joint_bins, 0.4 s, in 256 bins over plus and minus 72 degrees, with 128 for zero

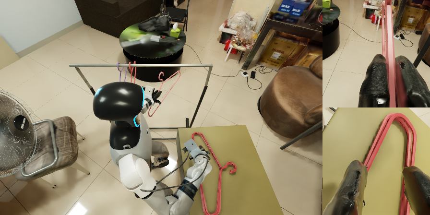R joints -37 -38 43 -4 -6 10 56, 290 -15 829, 18 64 -75, 83 31 46, 34. L joints 52 25 10 -38 -40 -12 40, 148 353 871, 66 73 -18, 75 -64 17, 7. Camera 73 -269 1584, 8 58 -81, 99 -14 0

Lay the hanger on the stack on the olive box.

122 132 133 144 114 84 114 115 132 139 123 124 116 123 96 0
